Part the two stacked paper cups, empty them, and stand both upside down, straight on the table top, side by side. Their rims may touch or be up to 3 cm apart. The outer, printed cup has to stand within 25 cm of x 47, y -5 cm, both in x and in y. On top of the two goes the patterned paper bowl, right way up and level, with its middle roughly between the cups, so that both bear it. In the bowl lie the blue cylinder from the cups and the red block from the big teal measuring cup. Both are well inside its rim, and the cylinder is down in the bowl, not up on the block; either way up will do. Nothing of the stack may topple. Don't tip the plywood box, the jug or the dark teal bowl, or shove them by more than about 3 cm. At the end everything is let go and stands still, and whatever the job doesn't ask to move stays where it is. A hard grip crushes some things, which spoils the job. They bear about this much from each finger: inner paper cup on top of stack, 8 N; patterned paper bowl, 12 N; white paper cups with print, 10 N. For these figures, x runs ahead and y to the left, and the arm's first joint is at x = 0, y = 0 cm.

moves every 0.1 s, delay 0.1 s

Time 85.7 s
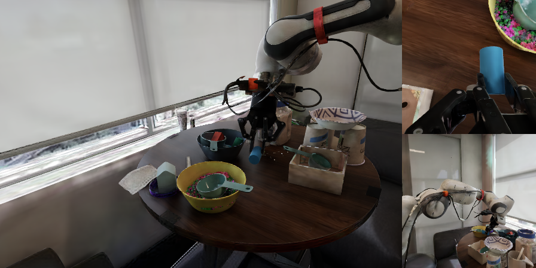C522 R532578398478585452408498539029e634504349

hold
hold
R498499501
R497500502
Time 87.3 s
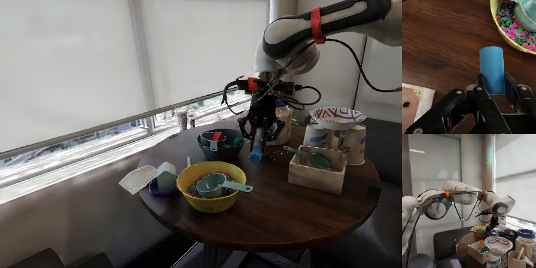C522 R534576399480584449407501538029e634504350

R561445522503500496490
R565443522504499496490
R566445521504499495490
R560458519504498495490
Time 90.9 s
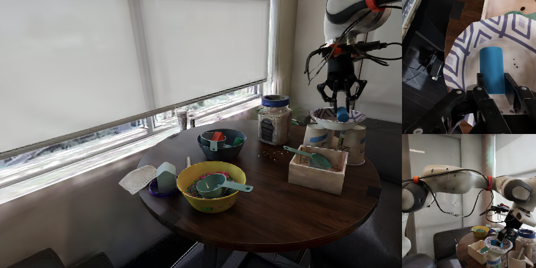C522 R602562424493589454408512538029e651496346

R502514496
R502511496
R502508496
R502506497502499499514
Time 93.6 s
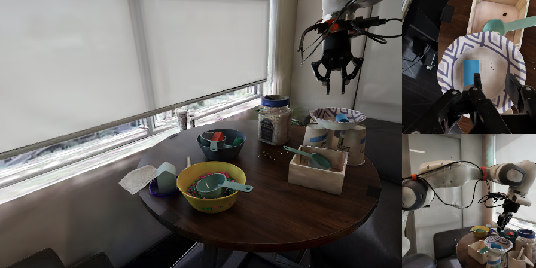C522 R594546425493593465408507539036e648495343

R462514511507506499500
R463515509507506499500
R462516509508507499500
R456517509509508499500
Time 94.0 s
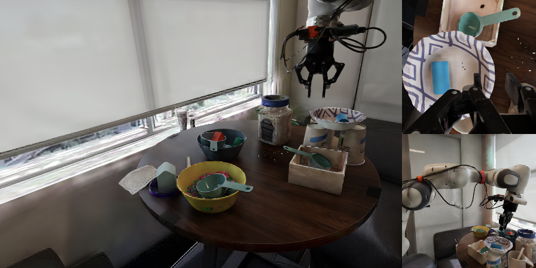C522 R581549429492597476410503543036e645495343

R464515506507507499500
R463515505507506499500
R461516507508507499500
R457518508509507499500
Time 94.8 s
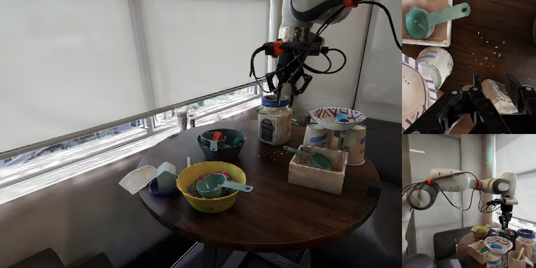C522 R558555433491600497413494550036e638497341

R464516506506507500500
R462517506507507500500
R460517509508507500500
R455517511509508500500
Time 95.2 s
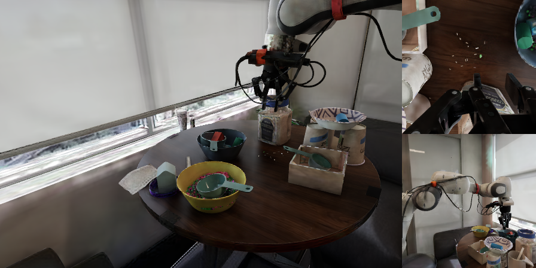C522 R547559435492599507415490552036e634498342

R463515508506507501500
R460515510507507501500
R458514513508508501500
R454515515509508501500
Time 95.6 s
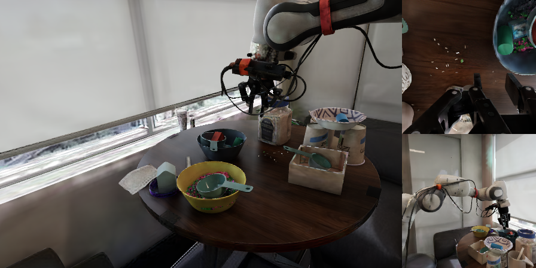C522 R538562436493599516416486553036e630500342

R461514513507507501500
R459516514507508501500e468526509
R458516516508508501500
R455516517509508501500
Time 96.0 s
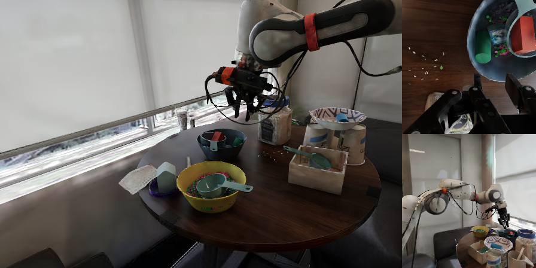C522 R526565437494597525418481554036e624505343

R460515515508507501500
R463515514507507502500
R469514515506507502500
R473512515505507502500
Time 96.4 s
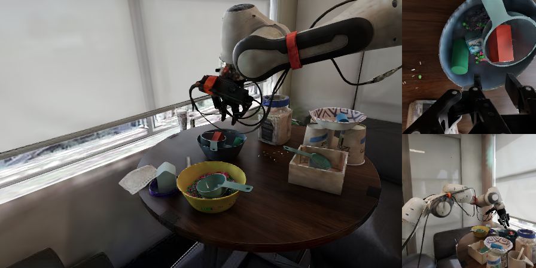C522 R516568439495594534420476554036e616510343

R476511514504507502500
R479511512503507502500
R483511511502506501500
R486511510502506501500
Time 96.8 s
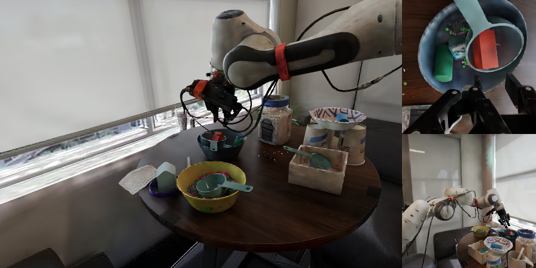C522 R509569441495592539421472554036e611516344

R488510509501506501500
R490510508501506501500
R491510507501506500500
R494510506500506500500
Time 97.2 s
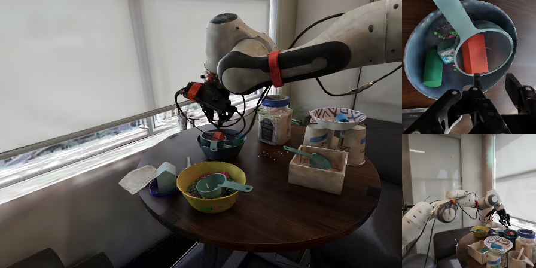C522 R505569442494590543422469554036e608520345

R497510505499506500500
R500510504499506500500
R502509504498506500500
R503509504498506500500
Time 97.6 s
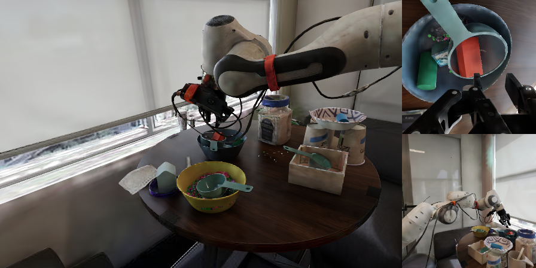C522 R503570443494590544422469554036e606522345

R502508503498504500500
R500505503
R500502502
hold
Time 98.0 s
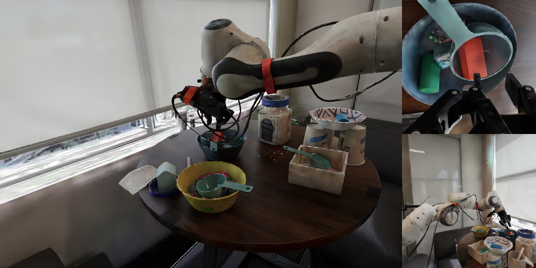C522 R504572444497590543424470558036e605524346

hold
R501499499
R501500498
R501500498
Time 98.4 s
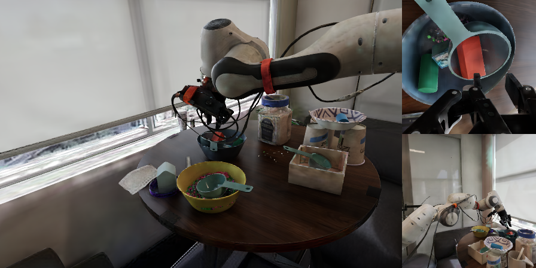C522 R504572444497590543425469558036e605525346

R501500498
R501501498
R501501498
R501501498
R502506496499500499507
R502511495499500499507
R503514494498500499505
R503512495
R502510496
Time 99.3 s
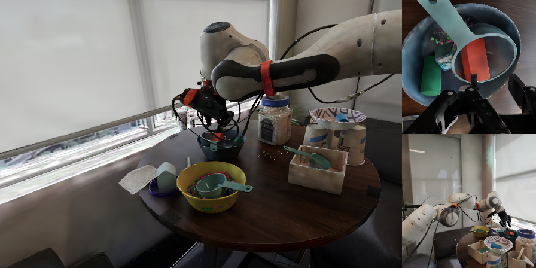C522 R505575444498591542424471558044e605525346

R501509497499500500500
R500508497
R499509498
R499509498
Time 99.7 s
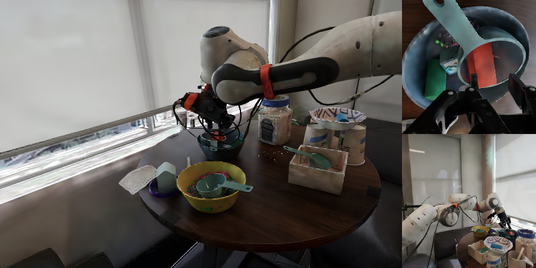C522 R505577443499591541424473559043e605525346

R498507499
R498504500
R498501500
R498500500
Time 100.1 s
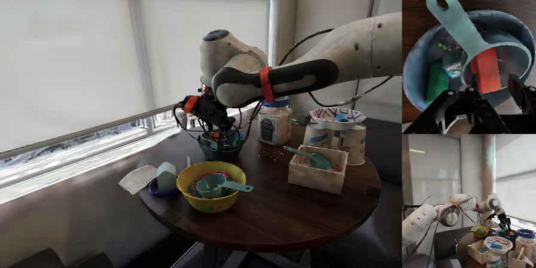C522 R506579443500592540424474559043e605525346

R498500500
hold
hold
R501498499
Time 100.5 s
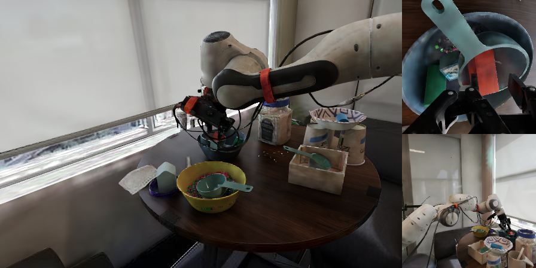C522 R505580443498591541424472559043e605525346

R502497499
R501498499
hold
hold
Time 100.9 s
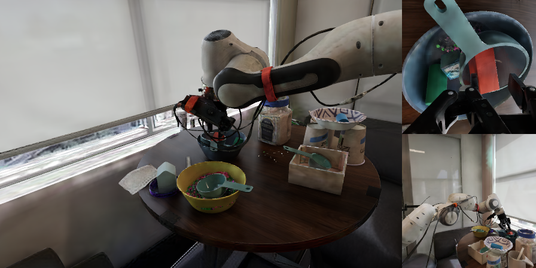C522 R505579442498591541424472559043e606524346

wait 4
R499505501500500499500
R500509501499500498500
R500514501
R500517502
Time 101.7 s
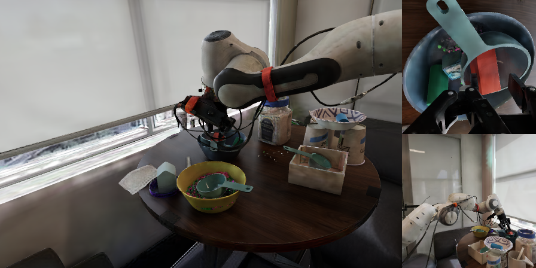C522 R505580442498591540424473559043e606524346

R500519502498500497500
R499519503498500497500
R498515503
R498510502
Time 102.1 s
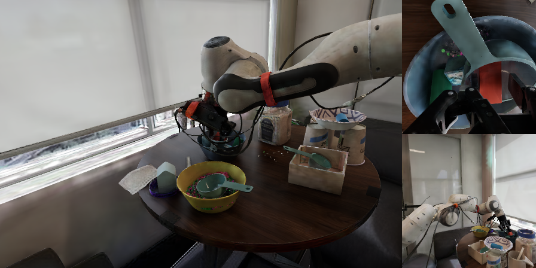C522 R506584442500592539423475559043e605525346

R497506502499500499477
R497504502500500499477
R497503502500500499479
R497503502500500499488
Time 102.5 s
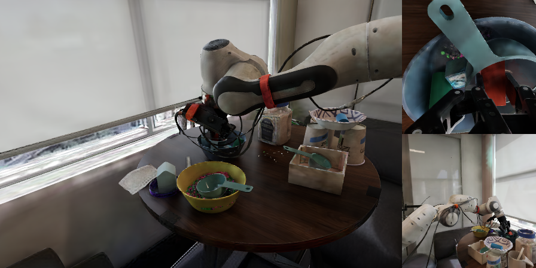C522 R506585442500592539423475559030e605525347

R497503502500500499491
R497503502500500499491
R497503502500499499491
R497503502
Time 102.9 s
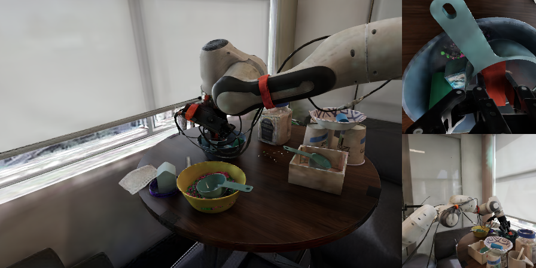C522 R506585442501592538424476560029e605526347

R498502502
R498503501
R499502501
R498493501501499501490
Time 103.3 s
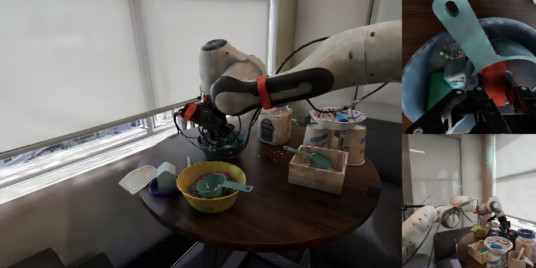C522 R506585442501592538424476560029e604528347

R498483502502499502490
R497472502503499503490
R497460503504499504490
R497445502505499506490
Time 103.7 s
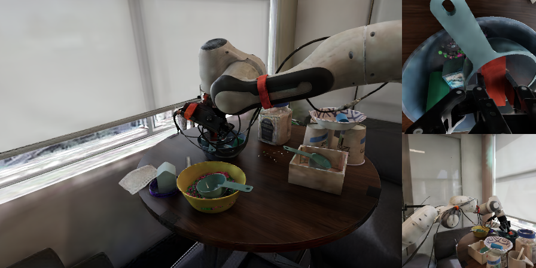C522 R505583443500592539424475560029e604527347

R499433501506499507490
R502443499505499505490
R503458498504499503490
R504474497
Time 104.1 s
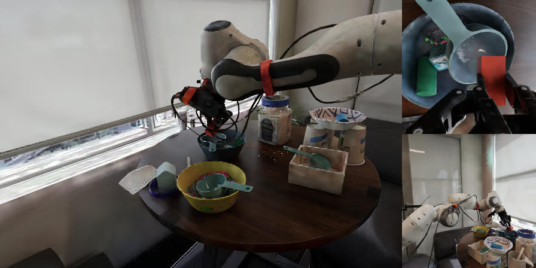C522 R503572444496590543425468559029e605525346

R505484497
R505487497
R505487497
R505488497
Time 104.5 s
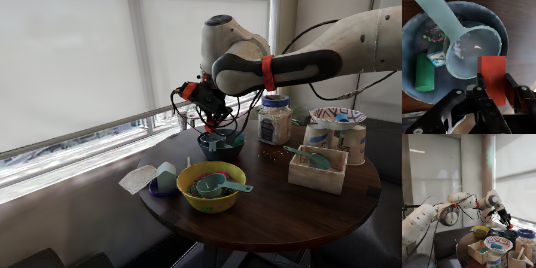C522 R503569444495590544426467558029e605524346

R505490497
R505495497
R504500498
R502503499
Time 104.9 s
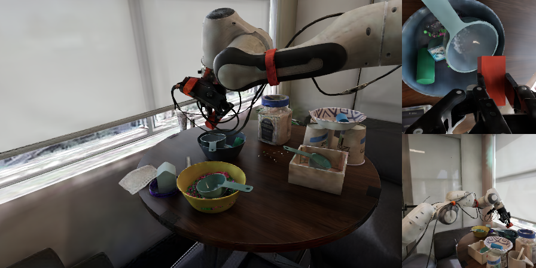C522 R504565443495589544425467557029e606522345

R501504501
R500503502
R500501503
R500499503
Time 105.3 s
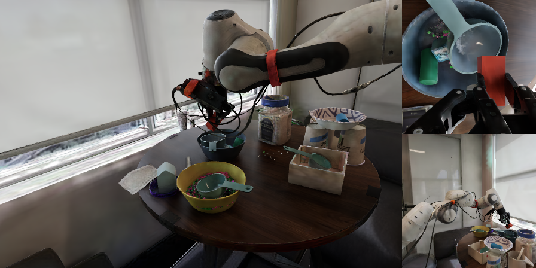C522 R505567443495590544424468557029e607520345

R499498502
R499498502
R499499501
hold
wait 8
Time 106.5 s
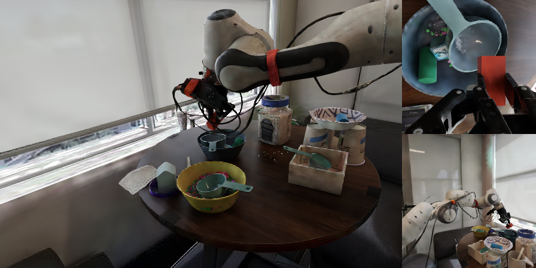C522 R505566443495589545425467557029e607520345

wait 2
R512495497496499501490
R525488495493497501490
R538482491489495501490
R536483488490494500490
R541482482489493499490
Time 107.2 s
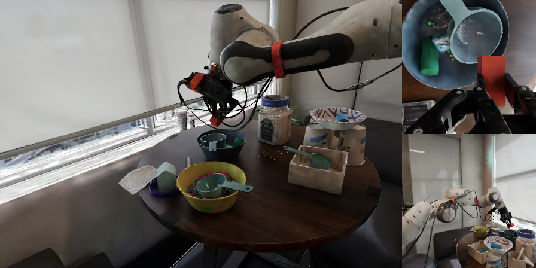C522 R509563446493591541426467558029e610518345

R543484476488492498490
R547485473486491498490
R540488475489492498490
R542487476489492498490
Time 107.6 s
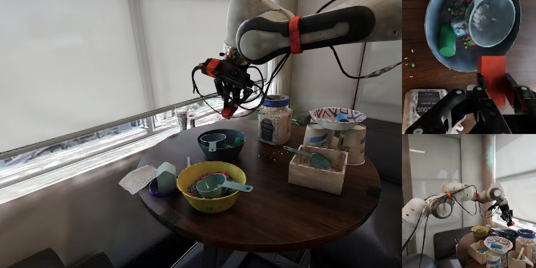C522 R521556444490594531423472558029e619509345

R543487475488492498490
R547486473487491499490
R539488477489492499490
R541488477489492499490
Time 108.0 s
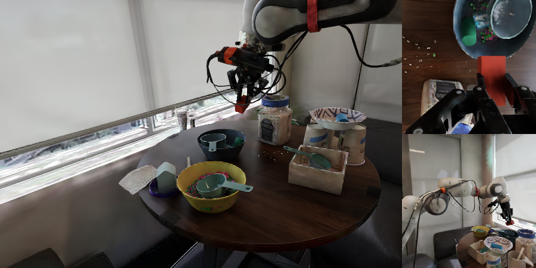C522 R531552442489597523421477557029e625504344

R543489476488492499490
R546489475487491499490
R538492478489492500490
R540493478489492500490
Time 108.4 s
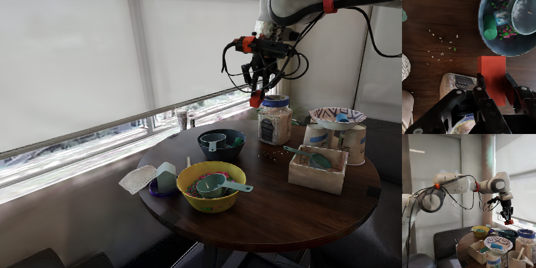C522 R544547440488598512418483555029e632500343

R542495476489492500490
R547496475488491500490
R538497477490492500490
R540498477490492501490
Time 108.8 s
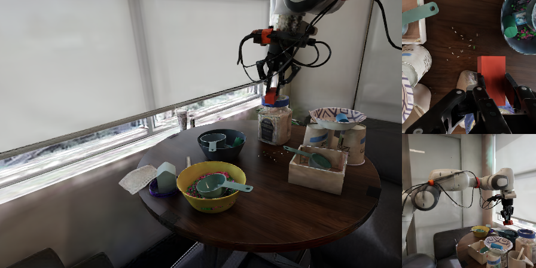C522 R555545437487599502416488553029e637497342

R542500476489492501490
R547502476488491501490
R539502479490492501490
R540502479490492501490
